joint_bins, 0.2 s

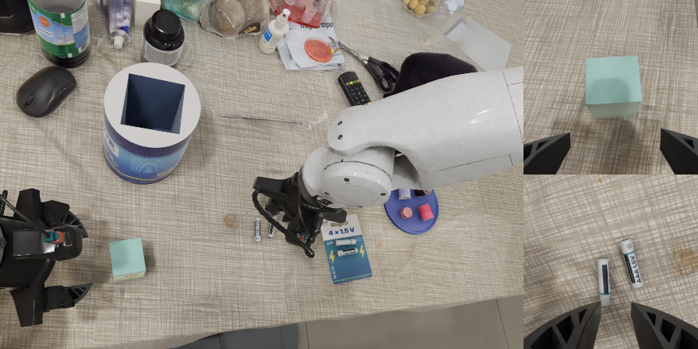R joints 13 -76 -54 -107 17 10 36, 295 -65 65, -4 1 -100, 38 92 0, 21. L joints 127 -32 -104 -118 -1 11 -69, 230 241 101, 4 -53 -85, -100 -8 1, 71. Camera 148 204 704, 30 -34 -89, -10 -94 32

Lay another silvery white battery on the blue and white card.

128 127 125 125 122 132 127 62 128 128 128 128 128 128 128 204
